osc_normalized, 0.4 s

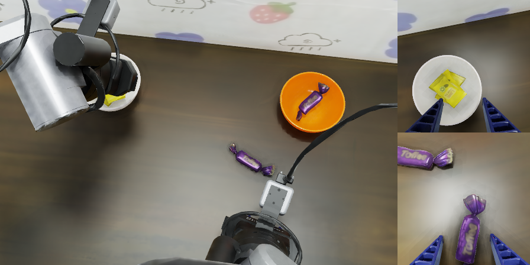R 285 -92 12, 52 -13 -85, -24 -97 0, 55. L 487 190 132, 49 -9 -87, -18 -98 0, 47. Camera 133 4 880, 33 4 -94, 12 -99 0

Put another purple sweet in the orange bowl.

[-0.003, 0.001, 0.011, 0.001, -0.014, -0.001, 0.77, 0.000, 0.000, 0.000, 0.000, 0.000, 0.000, 0.06]
